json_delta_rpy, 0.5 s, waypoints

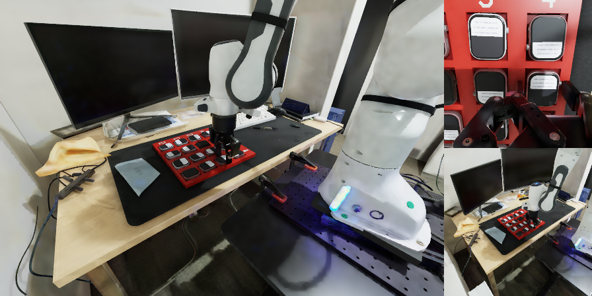R 354 118 27, 0 0 -100, -99 12 0, 55. Camera -3 475 368, 61 -60 -52, -70 -72 1

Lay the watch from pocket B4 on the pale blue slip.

{"arm": {"position": {"x": 0.5, "y": 0.1, "z": -0.4}, "grip": 0.31}}
